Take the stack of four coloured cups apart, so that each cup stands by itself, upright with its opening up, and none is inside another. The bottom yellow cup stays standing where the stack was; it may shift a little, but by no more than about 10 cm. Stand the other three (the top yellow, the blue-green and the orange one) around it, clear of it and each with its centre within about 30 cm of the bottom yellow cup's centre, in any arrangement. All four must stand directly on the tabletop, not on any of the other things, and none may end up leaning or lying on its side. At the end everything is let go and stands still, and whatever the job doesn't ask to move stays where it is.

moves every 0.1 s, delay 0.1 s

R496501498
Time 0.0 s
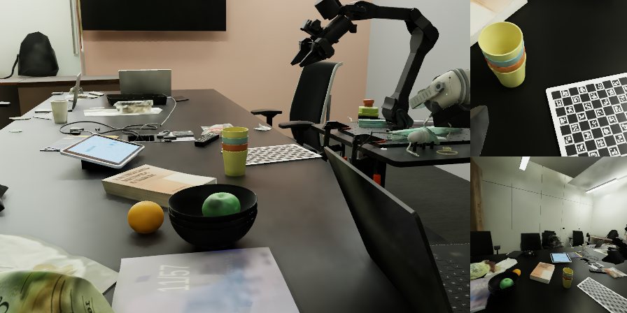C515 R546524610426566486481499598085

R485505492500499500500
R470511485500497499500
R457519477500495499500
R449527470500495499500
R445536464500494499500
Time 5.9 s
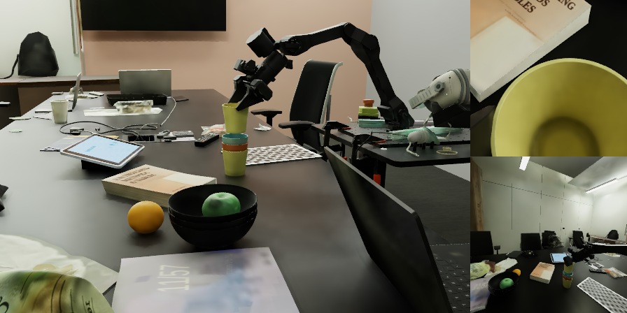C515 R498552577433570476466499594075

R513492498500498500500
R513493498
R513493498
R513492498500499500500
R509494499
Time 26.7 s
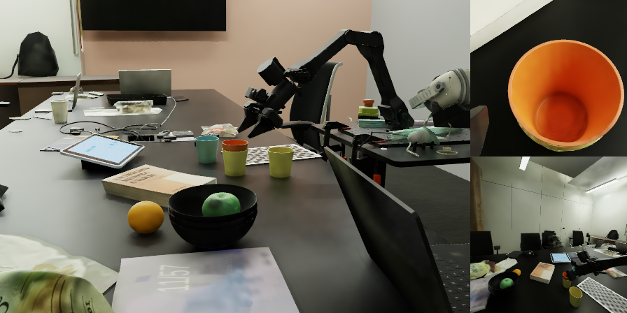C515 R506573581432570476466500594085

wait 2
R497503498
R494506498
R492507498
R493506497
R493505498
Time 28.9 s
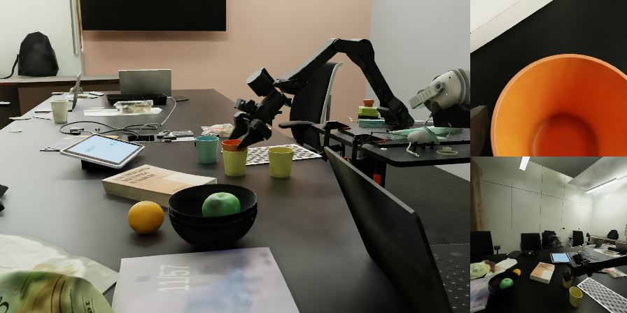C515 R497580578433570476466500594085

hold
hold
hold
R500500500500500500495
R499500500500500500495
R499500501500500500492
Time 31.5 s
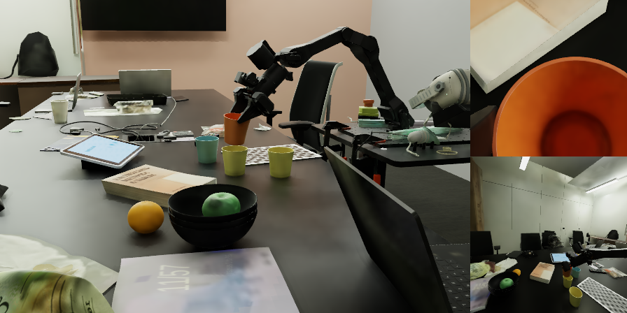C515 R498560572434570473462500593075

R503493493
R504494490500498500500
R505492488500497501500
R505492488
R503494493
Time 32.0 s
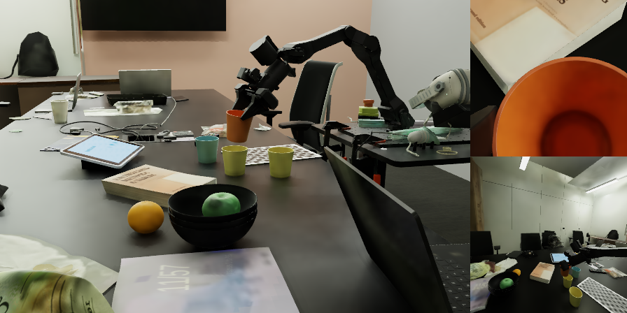C515 R500557567435570471459500591075

R501497497
hold
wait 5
R505516482498496498500
R520552444496488493500
R537581417494482490500
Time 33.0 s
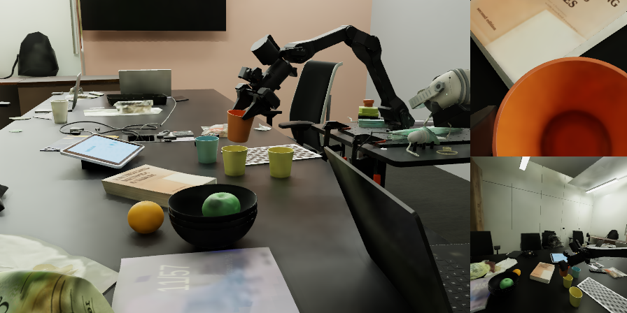C515 R502560562436570468456501590075

R539573428495484491500
R521535468498492495500
R503505496
R498498502
hold
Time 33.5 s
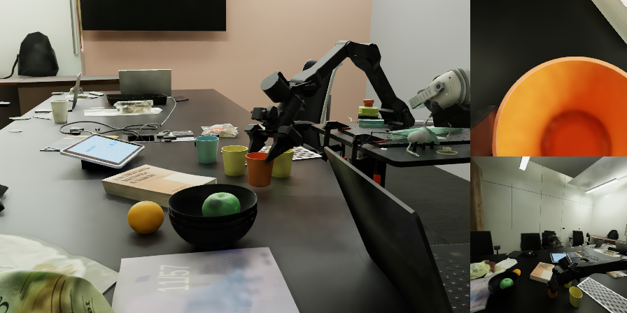C515 R514582541450574454442511581075

hold
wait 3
R500502500
R500503500
R500505500
R500505499
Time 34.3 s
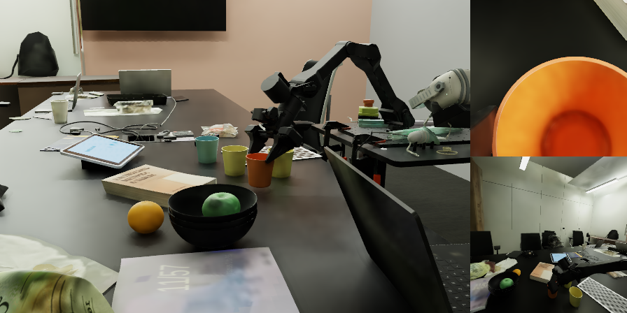C515 R515582540451574454442511581075

R499505500
R500506500
R501504500
R501505501
R500505500
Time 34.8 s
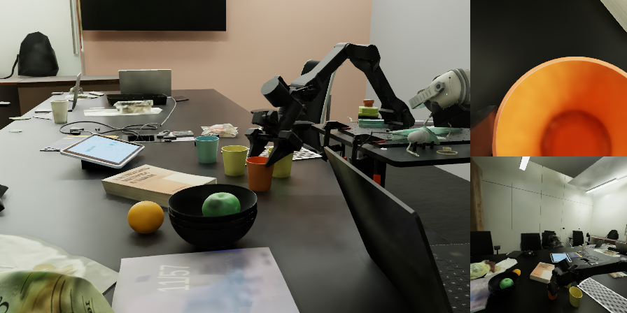C515 R515585540451574454442511581075

R500503499
hold
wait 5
R500500501500501500514
R501501501500501500511
R501501500500500500508
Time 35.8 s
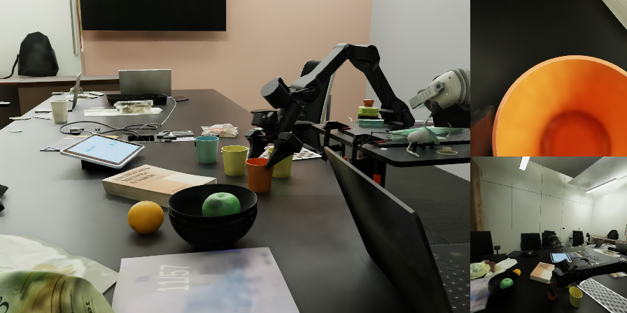C515 R515586540450574454442511581083

hold
R501493502500500502500
R504488503501500504500
R506486504502501505500
R506487504502501505500
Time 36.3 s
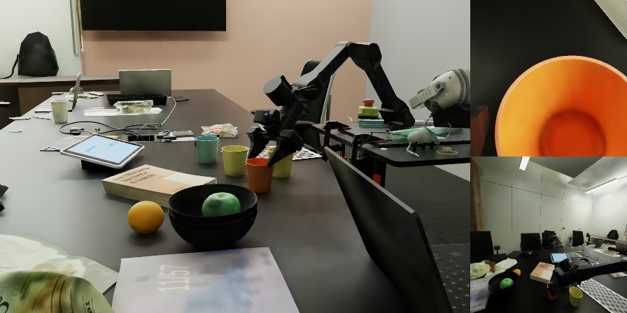C515 R515583541448573455442509581085

R506488504502500504500
R506487504502500504500
R506487504502500504500
R506488504502500504500
R507488505
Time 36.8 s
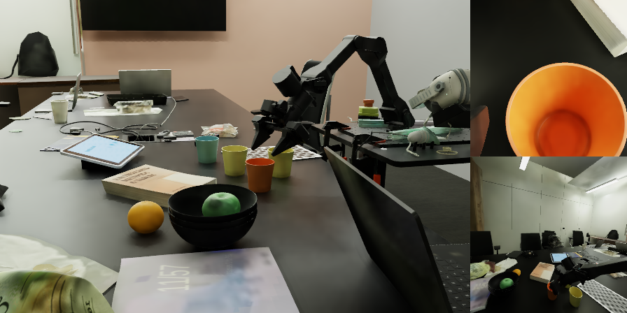C515 R518576543443570458442502581085

R508489506
R509489506
R508489505
R508488505
R509489506
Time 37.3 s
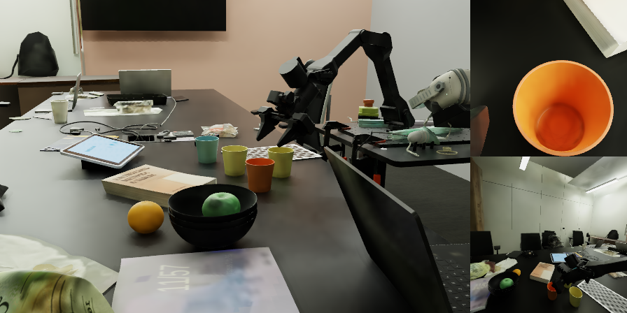C515 R521571546441569458442500581085

R509489506
R508490505
R505494503
R502498501
hold
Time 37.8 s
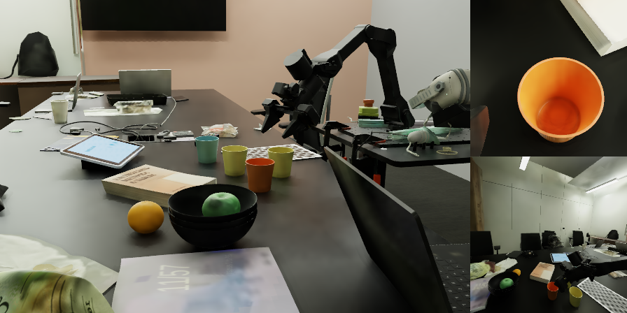C515 R525566548441569458442500581085

hold
hold
hold
hold
hold
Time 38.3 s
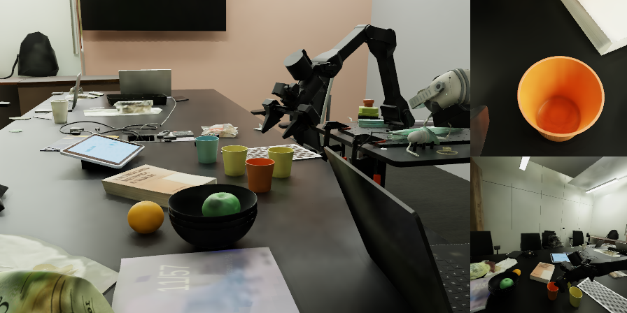C515 R525566548441569458442500581085

hold
hold
hold
hold
hold
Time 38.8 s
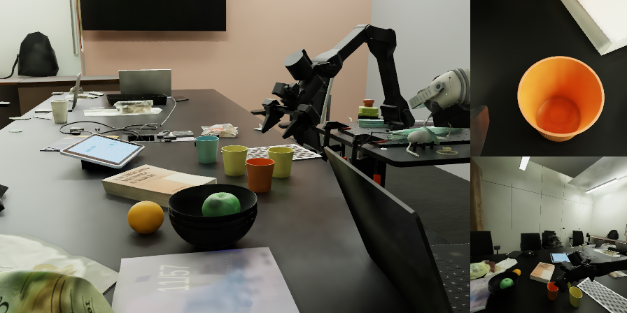C515 R525566548441569458442500581085

hold
hold
hold
hold
hold
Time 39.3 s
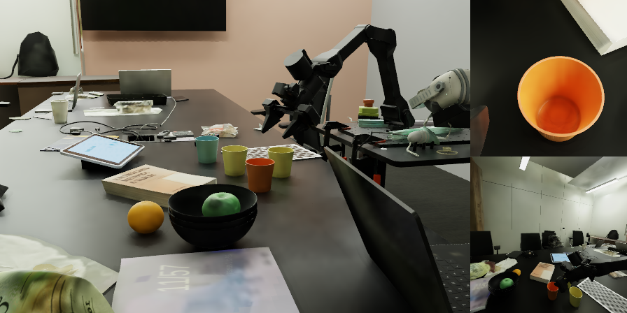C515 R525566548441569458442500581085

done
